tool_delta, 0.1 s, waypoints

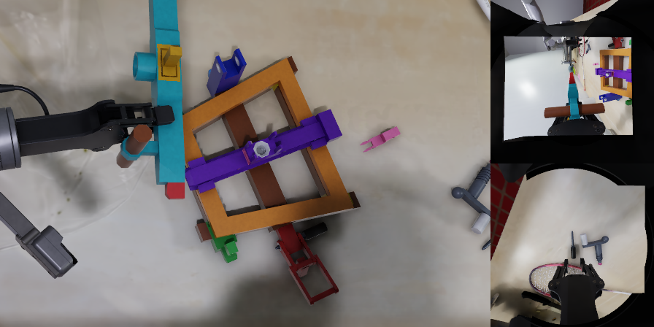R 601 785 124, -5 100 -4, -64 0 77, 31. L 17 567 181, 95 17 25, -18 98 -1, 22. Camera 848, 18 96 23, 98 -18 0

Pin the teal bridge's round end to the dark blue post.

R500500509499500499501 L500500500500500500488
